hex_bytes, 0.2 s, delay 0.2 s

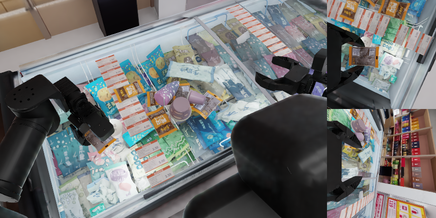R 334 585 523, -65 26 71, 74 0 67, 94. L -229 717 322, 3 100 -4, -68 -1 -74, 66. Camera 757, 0 86 51, 100 0 0

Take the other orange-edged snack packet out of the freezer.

80080080080080080000080B7417FD7F580080F5DF
